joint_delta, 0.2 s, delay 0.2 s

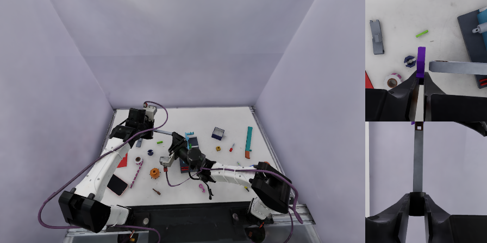R joints 56 99 53 43 13 -90, 343 72 251, 73 68 -3, 2 3 100, 20. L joints -17 85 83 -44 1 -1, 371 193 243, 66 -21 -72, -29 -96 1, 8. Camera -55 41 878, 62 -2 -79, -4 -100 0

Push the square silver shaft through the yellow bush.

R500500501500500500487 L499494501506498499492
